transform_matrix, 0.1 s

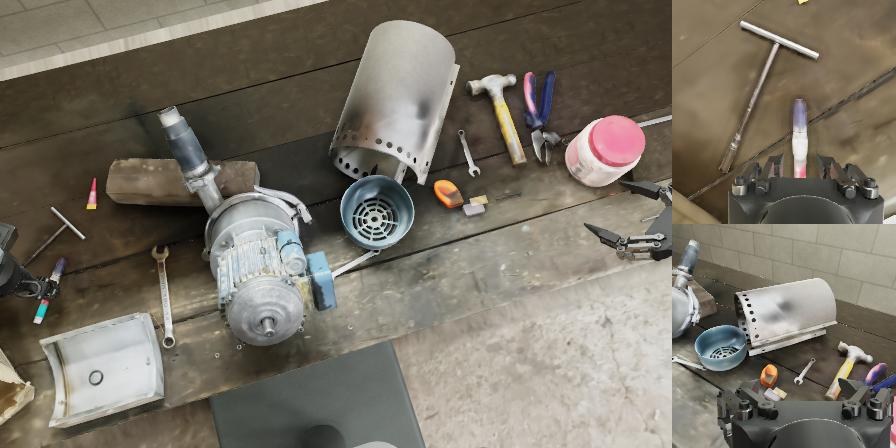R 304 -564 262, 71 40 -59, 51 -86 4, 89. L 491 393 21, 4 6 -100, -55 -83 -7, 39. Camera 186 -95 1073, 25 -7 -97, -29 -96 0
right matrix: 0.486 0.515 0.707 0.304 0.329 -0.857 0.398 -0.564 0.810 0.039 -0.585 0.262; gripper: 0.089
left matrix: 0.837 -0.547 0.036 0.491 -0.548 -0.834 0.063 0.393 -0.004 -0.072 -0.997 0.021; gripper: 0.039

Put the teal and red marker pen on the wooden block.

left matrix: 0.836 -0.547 0.039 0.492 -0.548 -0.834 0.060 0.391 0.000 -0.071 -0.997 0.017; gripper: 0.038
